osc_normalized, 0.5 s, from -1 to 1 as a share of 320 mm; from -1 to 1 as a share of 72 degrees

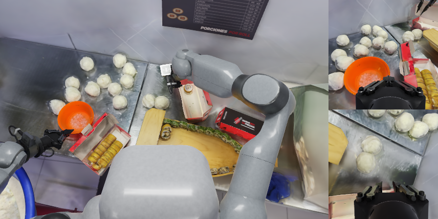R 643 -70 136, 29 14 -95, 93 18 31, 28. L 409 345 146, 61 -46 -64, -60 -80 0, 0. Camera -22 -46 1253, 43 1 -90, 0 -100 -1

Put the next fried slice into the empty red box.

[-0.209, 0.443, 0.036, 0.291, 0.018, -0.098, 0.39, 0.000, 0.000, 0.000, 0.000, 0.000, 0.000, 1.00]
